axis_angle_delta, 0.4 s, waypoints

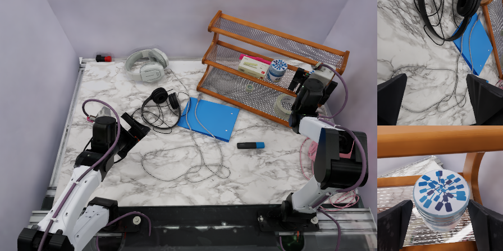R 464 -429 191, 85 -52 -10, -53 -85 1, 80. L 270 214 139, 77 -23 -60, 31 -69 66, 89. Camera -160 37 961, 50 0 -87, 0 -100 0

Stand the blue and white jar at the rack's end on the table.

right position: 0.0 0.0 0.1; rotation: -0.01 -0.93 0.36 0.3; gripper: 7.7
left position: 0.0 0.0 0.0
